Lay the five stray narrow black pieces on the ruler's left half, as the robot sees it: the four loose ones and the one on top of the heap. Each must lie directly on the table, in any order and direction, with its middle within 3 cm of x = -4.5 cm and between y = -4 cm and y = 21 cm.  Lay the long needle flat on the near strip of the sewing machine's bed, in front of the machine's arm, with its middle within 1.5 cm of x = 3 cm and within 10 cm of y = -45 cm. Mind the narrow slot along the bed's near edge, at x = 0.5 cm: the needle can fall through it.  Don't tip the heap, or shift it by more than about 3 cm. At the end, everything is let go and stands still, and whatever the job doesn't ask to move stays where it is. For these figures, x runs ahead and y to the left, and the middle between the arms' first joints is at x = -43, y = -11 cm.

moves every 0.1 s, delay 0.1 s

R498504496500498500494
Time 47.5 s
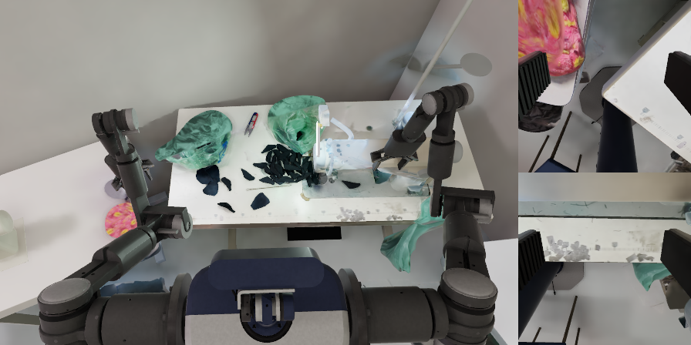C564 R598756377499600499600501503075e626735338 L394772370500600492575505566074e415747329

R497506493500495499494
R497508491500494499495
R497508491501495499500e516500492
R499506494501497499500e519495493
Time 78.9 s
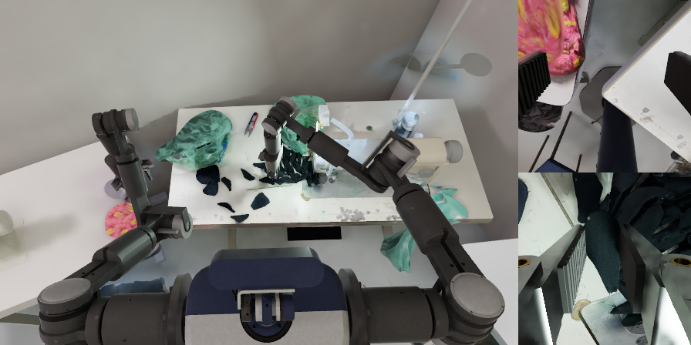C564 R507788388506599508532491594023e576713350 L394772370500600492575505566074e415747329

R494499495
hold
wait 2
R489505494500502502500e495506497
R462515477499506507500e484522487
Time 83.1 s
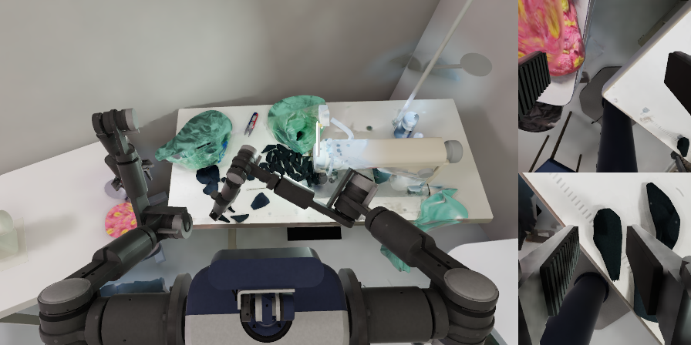C564 R459797353475597501560514579033e556733332 L394772370500600492575505566074e415747329

R513506499502482494500e503480514
R520507504502480492500e502473517
R525505510502479491500e503467518
R531503519502478491500e503463518
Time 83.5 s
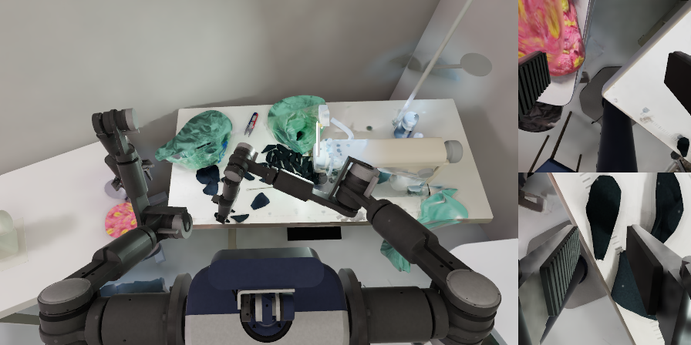C564 R465800352484599497536509593033e557724338 L394772370500600492575505566074e415747329

R535499527502479491500e503460517
R537494534502482491500e503458515
R536489539503485492500e502458513
R533484542503487493500e502461510
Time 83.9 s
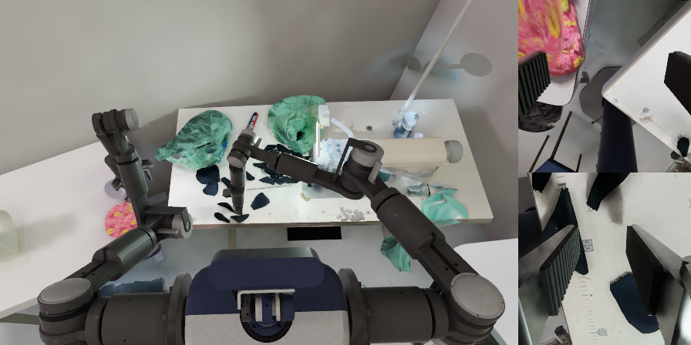C564 R479800362497600495507505600033e558709345 L394772370500600492575505566074e415747329

R530481542503489495500e502464508
R523480536503492497500e503469506
R519483530503495497500e502476504
R511489519502498498500e500486502
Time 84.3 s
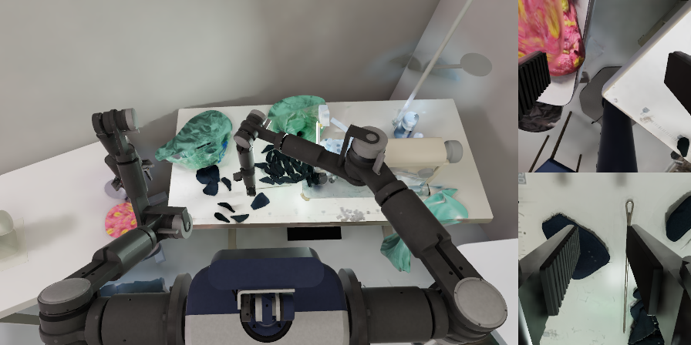C564 R489793377504600499491502600033e559696348 L394772370500600492575505566074e415747329

R504495508e500494501
R501499502
hold
hold
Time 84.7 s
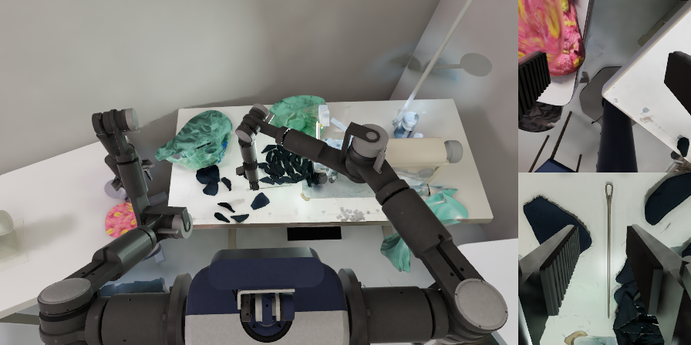C564 R491791380505600500490501600033e559693348 L394772370500600492575505566074e415747329

hold
R500506501500500500495
R501512502500500500495
R501508500499500500495
R500508500499500500495
R500512502500500500495
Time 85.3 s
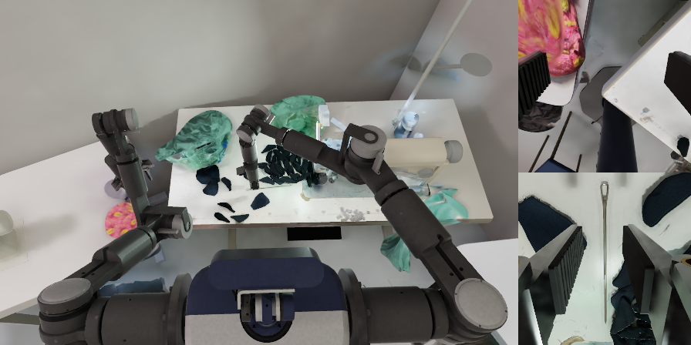C564 R491794381505600500490501600027e559694348 L394772370500600492575505566074e415747329

R500509500500500500495e501512499
R500509499500500501495
R499512499499500501495
R501508501
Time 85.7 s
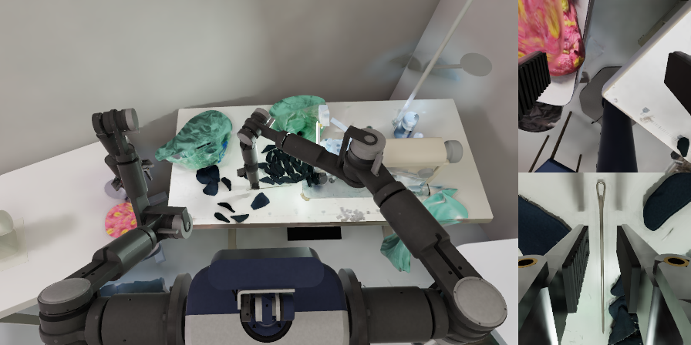C564 R491798382505600500490500599018e559698347 L394772370500600492575505566074e415747329

R501508501
R500510501
R500509500
R499508499
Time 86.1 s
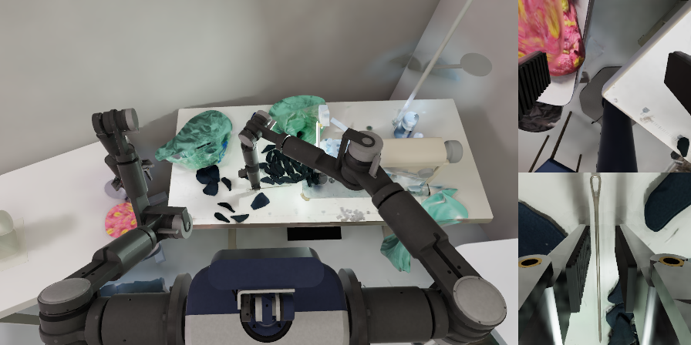C564 R492802383506600500490500599017e558701347 L394772370500600492575505566074e415747329

R500509499
R500507499
R500504499500500500495
R499503499500500500495
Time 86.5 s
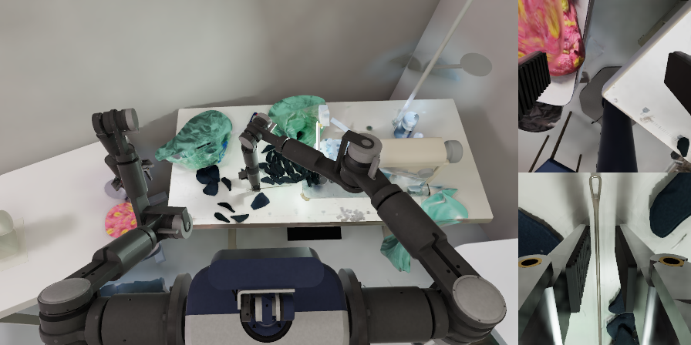C564 R492805383505600500490500600016e558703346 L394772370500600492575505566074e415747329

R500502500500500500495
R499501499500500500495
R500501500500500500495e501504500
R501500499499500500495
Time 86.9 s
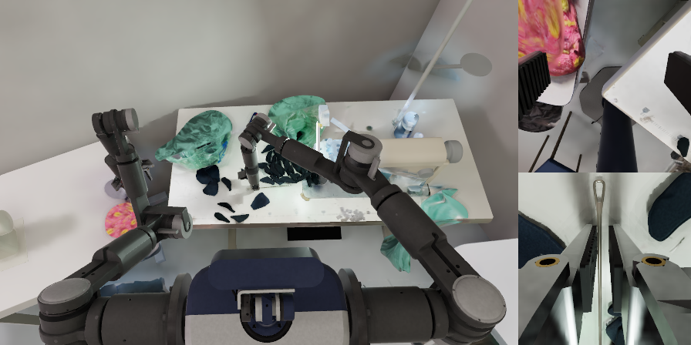C564 R491805383505600500490500600006e557704346 L394772370500600492575505566074e415747329

hold
hold
hold
hold
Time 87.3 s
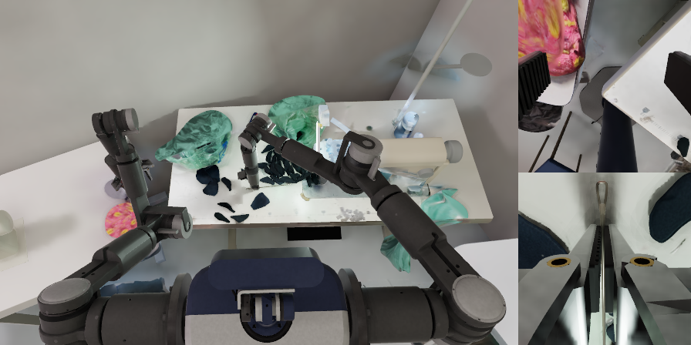C564 R491805383505600500490500599002e557704345 L394772370500600492575505566074e415747329

R500498500
R500497500
R500492501
R500487501
R500485501
